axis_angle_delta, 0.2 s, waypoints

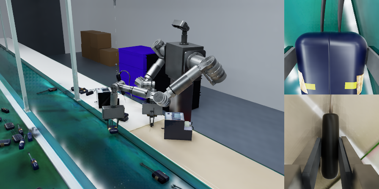R 294 99 15, 13 24 -96, 89 -46 0, 14. L 597 96 47, 7 -9 -99, -100 2 -7, 61. Camera 946 1677 876, -32 -88 -34, -94 34 0

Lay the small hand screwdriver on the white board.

right position: 0.0 0.0 1.1; rotation: -0.86 0.10 -0.50 0.2; gripper: 1.3
left position: 0.0 0.0 0.0; gripper: 4.8
